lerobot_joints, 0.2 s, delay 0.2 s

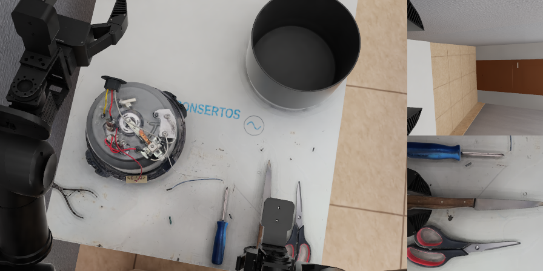R joints -70 -51 120 -146 -122 -15 -79, 197 -113 37, 17 0 -98, 1 -100 0, 19. L joints -15 10 4 -135 11 70 -5, 581 231 290, 95 -14 -26, -15 -99 0, 94. Camera 206 -1 1023, 21 3 -98, 15 -99 0
{"right_j1.pos": -69.8, "right_j2.pos": -51.0, "right_j3.pos": 120.3, "right_j4.pos": -146.0, "right_j5.pos": -122.2, "right_j6.pos": -15.3, "right_j7.pos": -79.3, "right_grip.pos": 20, "left_j1.pos": -14.8, "left_j2.pos": 9.7, "left_j3.pos": 3.9, "left_j4.pos": -135.0, "left_j5.pos": 11.3, "left_j6.pos": 70.5, "left_j7.pos": -4.7, "left_grip.pos": 100}

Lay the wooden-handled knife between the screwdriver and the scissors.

{"right_j1.pos": -70.8, "right_j2.pos": -49.4, "right_j3.pos": 124.1, "right_j4.pos": -144.8, "right_j5.pos": -121.3, "right_j6.pos": -17.8, "right_j7.pos": -77.4, "right_grip.pos": 0, "left_j1.pos": -14.8, "left_j2.pos": 9.7, "left_j3.pos": 3.9, "left_j4.pos": -135.0, "left_j5.pos": 11.3, "left_j6.pos": 70.5, "left_j7.pos": -4.7, "left_grip.pos": 100}
